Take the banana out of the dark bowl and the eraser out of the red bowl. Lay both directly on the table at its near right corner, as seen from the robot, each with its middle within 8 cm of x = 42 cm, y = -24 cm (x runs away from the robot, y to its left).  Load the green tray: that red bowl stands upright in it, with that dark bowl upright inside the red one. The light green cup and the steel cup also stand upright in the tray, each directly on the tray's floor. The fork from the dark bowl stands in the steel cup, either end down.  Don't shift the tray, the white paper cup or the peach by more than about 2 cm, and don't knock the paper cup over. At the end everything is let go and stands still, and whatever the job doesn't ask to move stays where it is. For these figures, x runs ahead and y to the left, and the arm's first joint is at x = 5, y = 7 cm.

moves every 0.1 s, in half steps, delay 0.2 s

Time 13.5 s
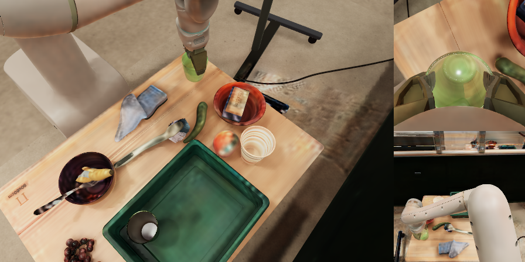C563 R498653378507600503464500593102e423539336

R496464360500510497490
R496464360500508497490
R496466360500508497490
R494468361501510499490
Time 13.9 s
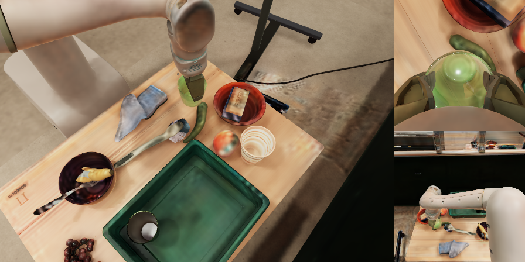C563 R497646347508600502468500595102e409538329

R493468363500510500490
R493470363499508499490
R494470364500508497490
R493470363501508499490
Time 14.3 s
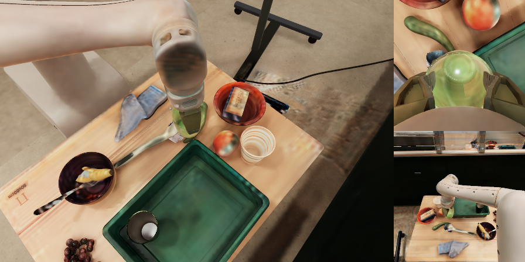C563 R495641322508600501472501596102e403539325

R494472364501508499490
R496474366500508497490
R496474366500508497490
R494474364500508500490
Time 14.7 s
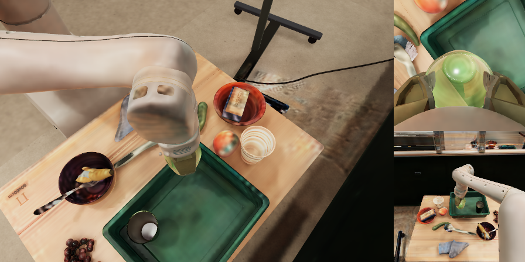C563 R492635295508600501476501597102e402544321

R497478367500506500490
R501500371501506499490
R501522374501508499490
R502568407500508500490
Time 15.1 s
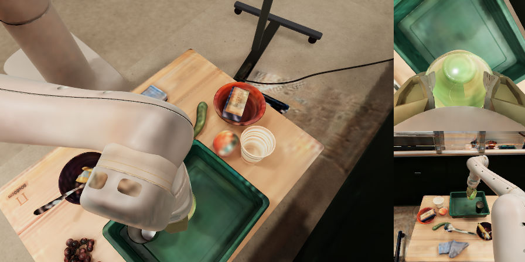C563 R490630266508600501481500598102e408555317

R506602439500508500490
R506610475e524564491
R504602493e510538493
R500586500
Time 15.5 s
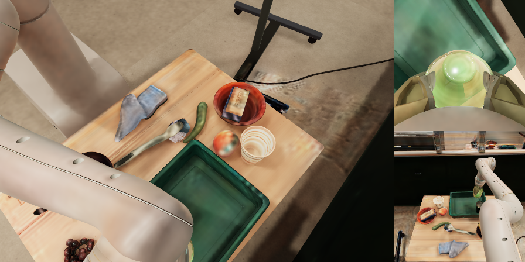C563 R490649252509600501486500599101e416572314

R504574502
R504560502
R503552503
R503536503
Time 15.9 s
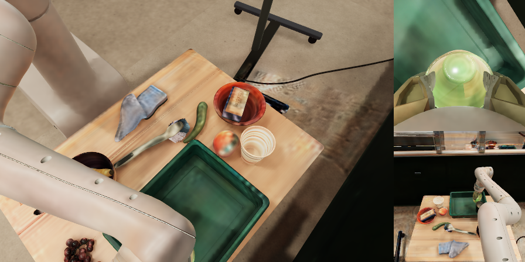C563 R489662251508600501486500599101e417578313

R504526502
R506510500
R507504502
R506504503
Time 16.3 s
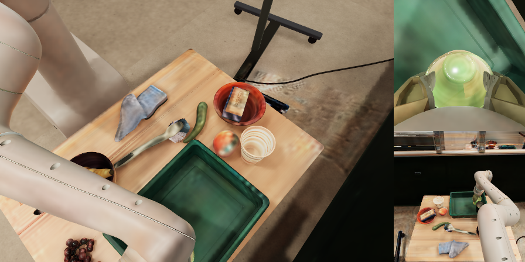C563 R489667251508600501486500599101e417581313

R506504503
R506504503
R506504503
R506504503
R504504502
R506504503
R503504503
R503504503
R503504503
R503504503
R503502503500500500523
R503502503500500500523
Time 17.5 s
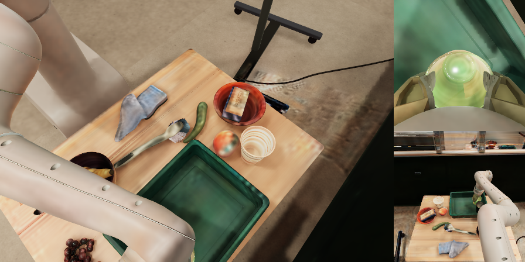C563 R489667251508600501486501599103e417581313

R503500503500500500519
R503492500
R501492499
R501490499
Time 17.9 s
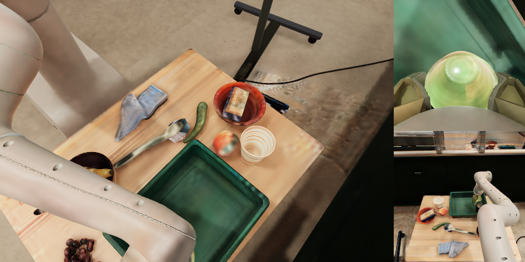C563 R489668252508600501486500599123e417581313

R502490496
R501492499
R500496497
hold
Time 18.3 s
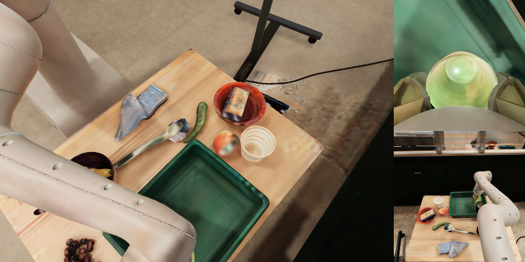C563 R490668252508600501486500599123e417581313

hold
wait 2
R497476500
R494452500
R492416500500502497500
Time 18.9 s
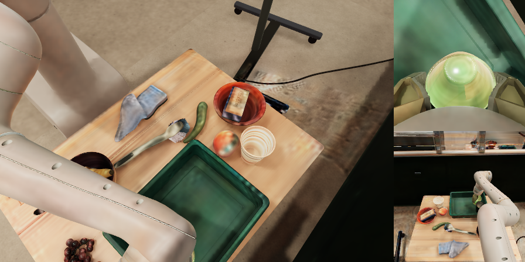C563 R490666252508600501486500599123e417579313

R486394500
R459398520500506492495
R433418545499508487495
R403446560499508487490
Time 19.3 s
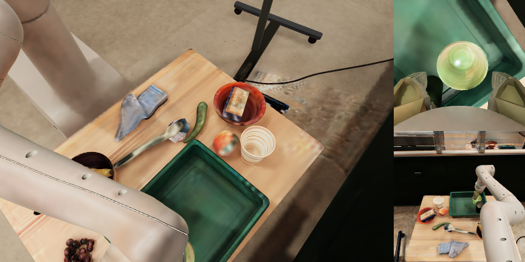C563 R485649256511599501488500599120e405564314

R394468563499508487493
R391492568502508490490
R390496567500508492493
R391498568499508490490
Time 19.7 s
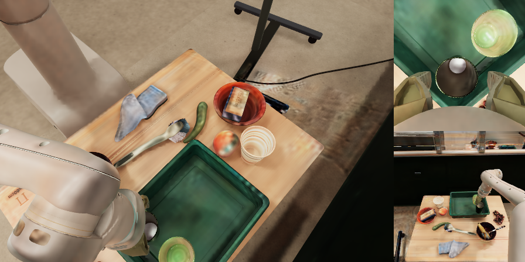C563 R468646269518598501493500600109e383547316

R392500570499508490493
R392500570500508492490
R392502570500508492493
R397502566500508492492
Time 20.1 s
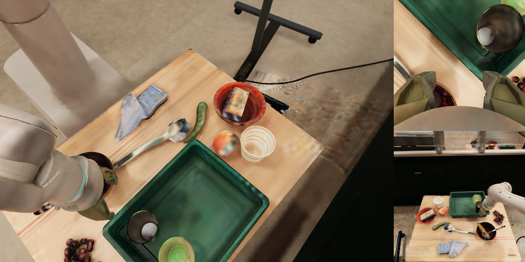C563 R448648284525597500498500600096e359536322

R401504564499508493495
R421504551499506493493
R440504538500506494495
R468500519
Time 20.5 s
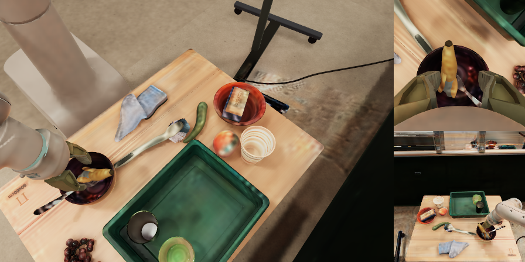C563 R430650297530595499502500600087e342530330

R489498505
hold
hold
hold
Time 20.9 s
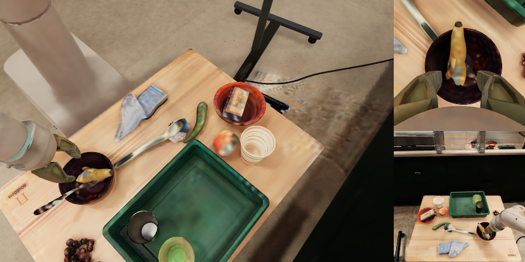C563 R427650299531595498504500600084e338530332

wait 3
R508522500
R516544499
R520564503
R520570503
R518564505
R514556506
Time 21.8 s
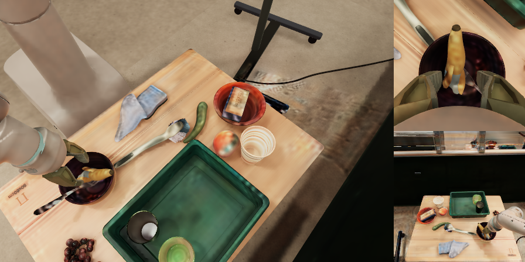C563 R430659299532595498504501600084e341533329

R510542504
R508534503
R504522502501498501460
R503512503500500500460
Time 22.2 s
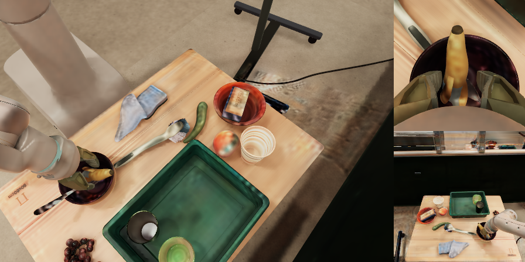C563 R432667299531595498504500600084e346537324

R501504499500500500460
R499504501501500501460
R499502499501500501462
R499502499500500500466
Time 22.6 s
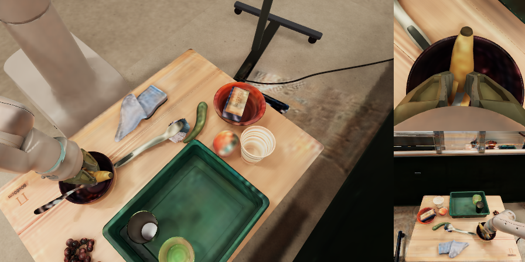C563 R433668299532595499504500600034e346538323

R499502499499500501466
R500502500500500500466
hold
hold
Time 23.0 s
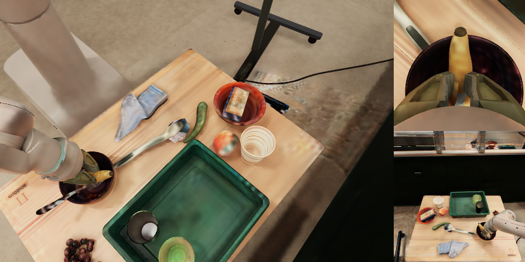C563 R433668299531595498504500600034e347538323

hold
hold
R499482501
R499464501500502503490
R494430494500506508490
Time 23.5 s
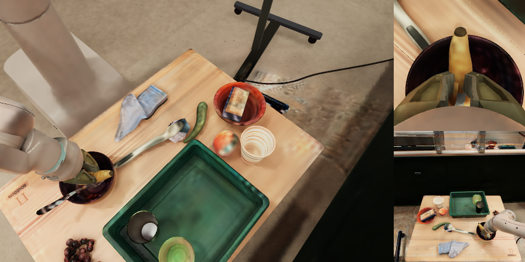C563 R432668300531595499504499600034e346537324

R493408493501508513490
R465398484501512518490
R434402477502516526490
R400436468502516526490
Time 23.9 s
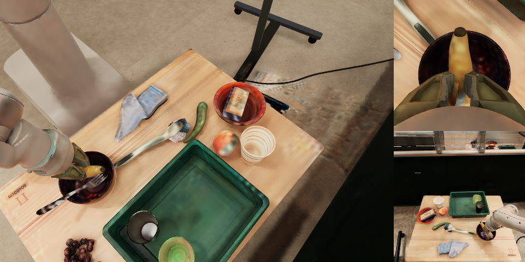C563 R427654300521598501510497599034e345531329

R386466465501514521490
R376504466502516523490
R382522466502516523490
R403548474502516523490
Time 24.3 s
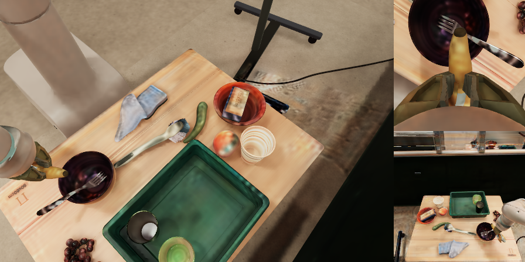C563 R405647294503600502521497598034e341526334

R420566480505516523490
R448578492505512520490
R469580494504510518490
R487572498503506514490
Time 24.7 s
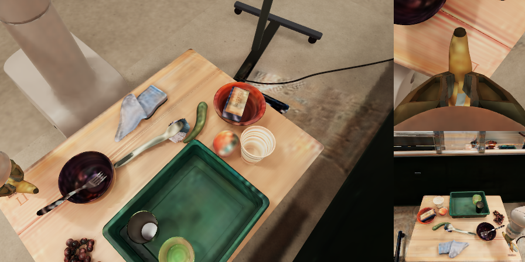C563 R387659289487599505533499594034e341530330

R496566498503506511490
R501554499501504507490
R504546499
R504532499
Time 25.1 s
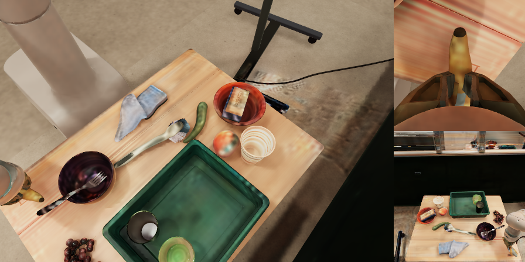C563 R385674289479597508537501593034e347537322

R504524499
R503512497
R504502496
R503500497
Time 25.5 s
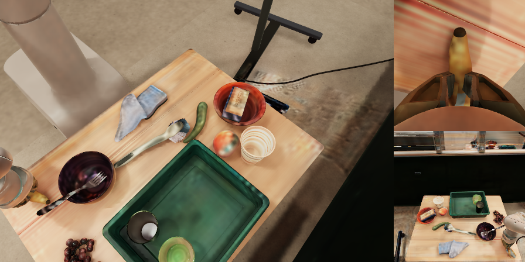C563 R385678289479597508537501593034e349540320

R503500497
R503500497
R503500497
R503500497
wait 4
R501498499501500501540
R501498499501500501540
R500498503501500501538
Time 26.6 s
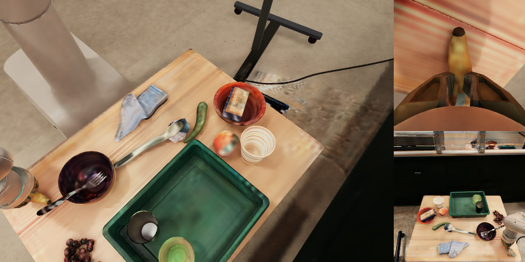C563 R385678289479597508537501593049e350541320

R497498503500500500518
hold
hold
hold
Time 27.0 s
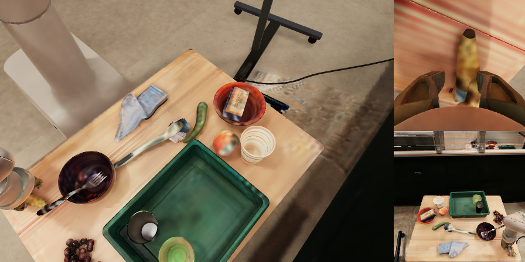C563 R385678289478597508537501593077e350540320

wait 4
R506472497
R511446495501498499500
R524418488503476486500
R529404484505456476500
R527402479505452473500
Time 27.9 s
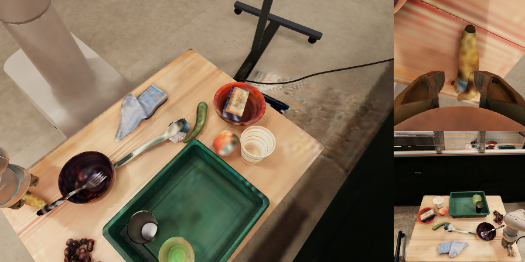C563 R388669289481598509529497596077e347536323

R527410477505452473500
R530424477506452475500
R529436475506454475500
R533450474506454475500
